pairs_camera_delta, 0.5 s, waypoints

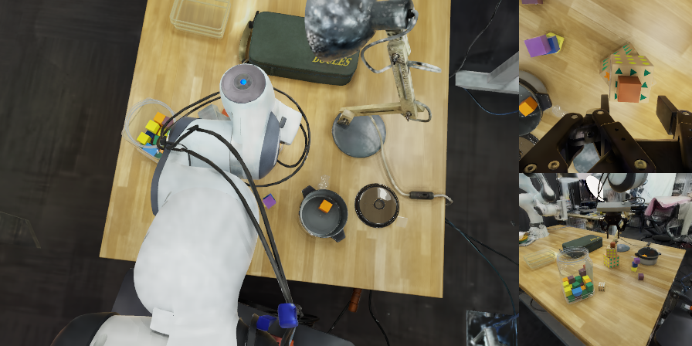R 7 -80 958, 8 17 98, -38 -91 19, 51. Camera 1109, 0 -20 -98

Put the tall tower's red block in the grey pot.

position x=+3 y=+3 z=+42 rotation rx=+0.0 ry=+0.5 rz=+3.6 grip=+1
